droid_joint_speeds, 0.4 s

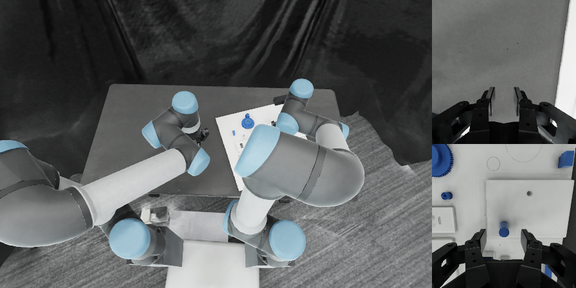R joints -205 -82 123 -131 -90 -40, 472 -317 81, 1 0 -100, 27 -96 0, 48. L joints -225 -96 127 -121 -90 -61, 372 71 138, 0 0 -100, 28 -96 0, 27. Camera -92 -42 1046, 46 2 -89, 1 -100 -2

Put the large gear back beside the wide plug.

[0.60, 0.39, -0.36, -0.03, 0.00, 0.60, 0.43, 0.00, 0.00, 0.00, 0.00, 0.00, 0.00, 0.68]
